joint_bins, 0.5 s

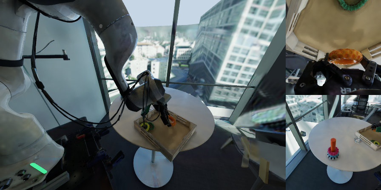R joints -17 32 -4 -119 -79 169 104, 602 -205 83, 33 -35 -87, 74 68 1, 85. Camera 202 -441 502, 55 69 -47, 78 -63 0

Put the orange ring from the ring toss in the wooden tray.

132 144 123 140 108 132 151 132
